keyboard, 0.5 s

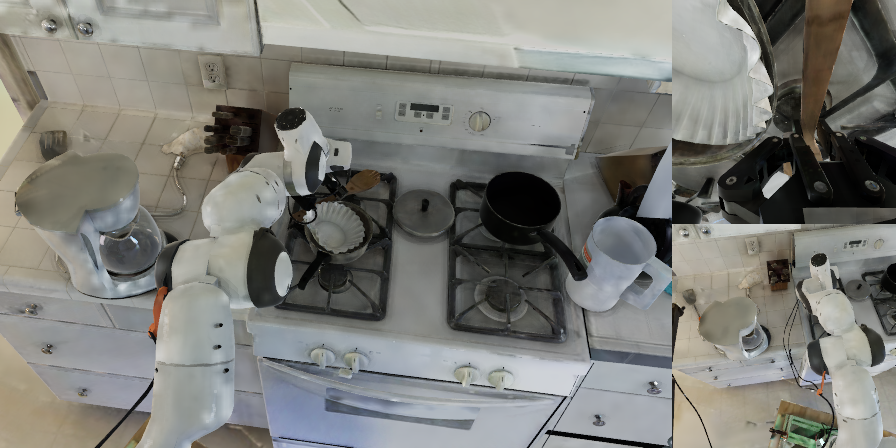R 16 1164 1006, 30 93 21, -61 2 79, 24. Camera 1201, 1 79 61, 100 -1 0

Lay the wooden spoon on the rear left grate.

> x23
